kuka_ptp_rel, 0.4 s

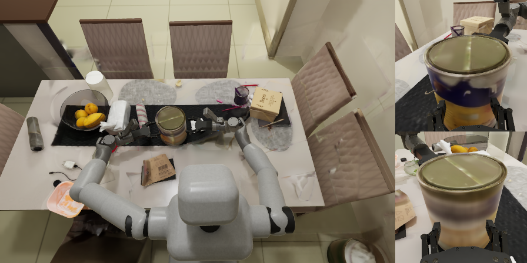R joints 49 11 -49 -39 31 -8 60, 550 72 133, 15 97 -21, 99 -15 0, 72. L joints -59 58 90 -57 -79 -26 -59, 530 256 138, 44 -87 -21, -89 -45 -1, 72. Camera -87 35 1220, 48 -1 -88, -2 -100 0

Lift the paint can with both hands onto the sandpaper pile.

L: PTP_REL {A1 13.35, A2 -1.15, A3 -24.02, A4 -0.52, A5 12.03, A6 6.26, A7 -1.57}
